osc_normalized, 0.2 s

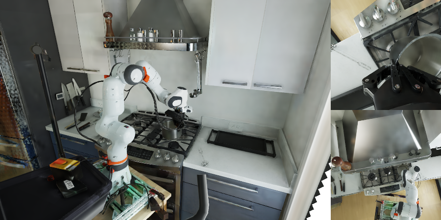R 518 -51 169, 3 9 -100, 11 99 9, 7. Camera -502 -835 857, 69 62 -38, 67 -74 0

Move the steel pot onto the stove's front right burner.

[0.015, -0.044, -0.127, -0.001, -0.001, -0.006, 1.00]
